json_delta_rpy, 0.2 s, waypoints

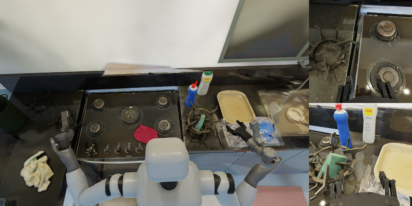R 368 -420 186, 87 40 -28, 42 -91 -1, 72. L 424 584 113, 74 13 -66, 18 -98 2, 50. Camera -156 37 1229, 55 2 -83, -1 -100 -2

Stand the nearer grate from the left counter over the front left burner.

{"left": {"position": {"x": 37.1, "y": 73.9, "z": -31.2}, "rotation": {"roll": 0.4, "pitch": 2.8, "yaw": 15.9}, "grip": 0.50}}
